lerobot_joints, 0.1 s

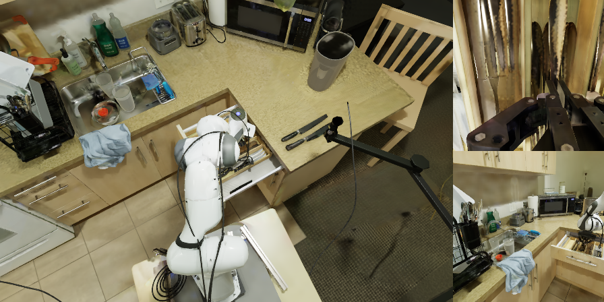R joints -19 56 -13 -99 32 160 29, 564 -367 -106, 13 -7 -99, 98 13 12, 7. Camera -143 -4 1306, 42 -18 -89, -39 -92 0
{"j1.pos": -18.6, "j2.pos": 56.3, "j3.pos": -13.1, "j4.pos": -98.6, "j5.pos": 32.4, "j6.pos": 159.7, "j7.pos": 29.1, "grip.pos": 8}

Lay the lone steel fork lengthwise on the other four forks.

{"j1.pos": -18.7, "j2.pos": 56.5, "j3.pos": -13.0, "j4.pos": -98.4, "j5.pos": 32.5, "j6.pos": 160.3, "j7.pos": 29.0, "grip.pos": 23}
